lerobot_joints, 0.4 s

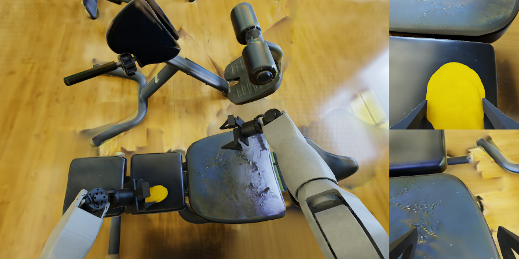R joints -55 -6 34 6 9 22 73, 735 -89 82, -2 76 -64, 100 -1 -4, 84. L joints 5 35 -24 -83 -4 5 58, 518 185 46, 19 -71 -68, -98 -21 -5, 54. Torso joints -491. Base. Camera 378 58 860, 45 -4 -89, -1 -100 4
{"right_j1.pos": -54.9, "right_j2.pos": -5.6, "right_j3.pos": 34.0, "right_j4.pos": 6.1, "right_j5.pos": 8.8, "right_j6.pos": 22.1, "right_j7.pos": 72.5, "right_grip.pos": 94, "left_j1.pos": 5.5, "left_j2.pos": 35.1, "left_j3.pos": -23.9, "left_j4.pos": -82.7, "left_j5.pos": -3.5, "left_j6.pos": 5.2, "left_j7.pos": 57.7, "left_grip.pos": 61, "t1.pos": -490.9, "forward.pos": 0.0, "left.pos": 0.0, "turn_left.pos": 0.0}

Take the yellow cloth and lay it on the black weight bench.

{"right_j1.pos": -46.5, "right_j2.pos": -10.8, "right_j3.pos": 33.4, "right_j4.pos": 28.5, "right_j5.pos": 8.2, "right_j6.pos": 10.3, "right_j7.pos": 73.7, "right_grip.pos": 94, "left_j1.pos": 10.9, "left_j2.pos": 33.7, "left_j3.pos": -25.6, "left_j4.pos": -78.8, "left_j5.pos": -3.4, "left_j6.pos": 4.5, "left_j7.pos": 61.8, "left_grip.pos": 53, "t1.pos": -490.1, "forward.pos": 0.0, "left.pos": 0.0, "turn_left.pos": 0.0}
